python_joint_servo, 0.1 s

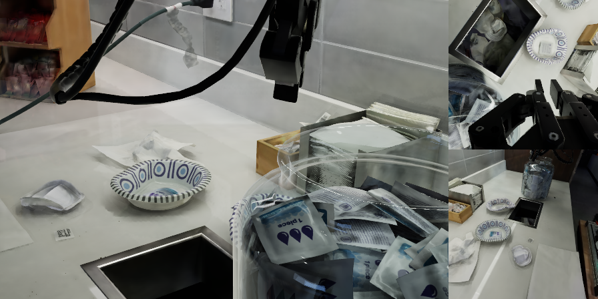R joints -11 -3 -16 -116 29 114 9, 541 -160 274, 24 38 -89, 69 58 44, 17. Camera 228 -569 406, 48 80 -36, 86 -52 0
arm.servo_j([-0.191, -0.055, -0.281, -2.021, 0.499, 1.987, 0.151])
arm.gripper.move(0.017)

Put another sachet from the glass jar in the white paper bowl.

arm.servo_j([-0.230, -0.040, -0.316, -1.938, 0.439, 1.918, 0.285])
arm.gripper.move(0.018)
